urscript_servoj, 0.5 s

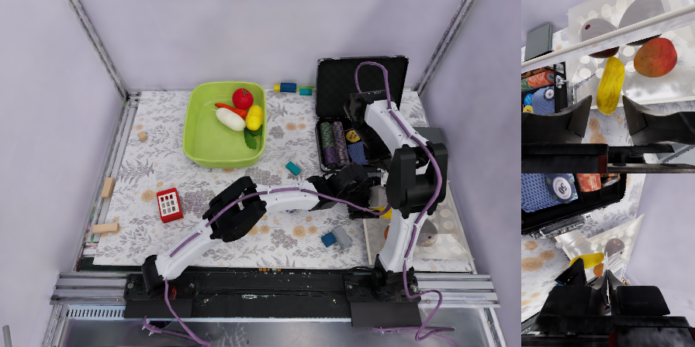R joints 9 113 95 -82 34 14, 315 -343 143, -4 -57 -82, -3 -82 57, 2. L joints -66 145 112 -1 19 29, 244 -309 49, 5 -86 -51, -96 11 -27, 65. Camera -182 6 950, 51 2 -86, 1 -100 -2
servoj([0.1514, 1.9778, 1.6654, -1.4321, 0.5965, 0.2477]) # right
rq_move(250) # right
servoj([-1.1486, 2.5222, 1.9580, -0.0138, 0.3258, 0.5127]) # left
rq_move(71) # left

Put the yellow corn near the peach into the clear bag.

rq_move(255) # right
servoj([-1.0894, 2.5225, 1.8742, 0.1763, 0.5556, 0.4900]) # left
rq_move(68) # left
